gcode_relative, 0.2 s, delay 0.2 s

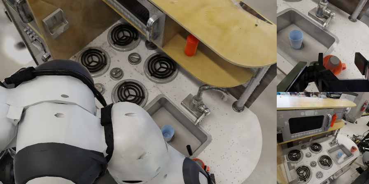R 511 -301 125, 72 39 -58, 60 -77 22, 58. Camera 229 -361 1155, 29 32 -90, 74 -67 0

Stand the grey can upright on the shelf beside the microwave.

G91 G1 X-2.0 Y-3.3 Z-4.4 A2.1 B1.3 C-1.5 S58.1
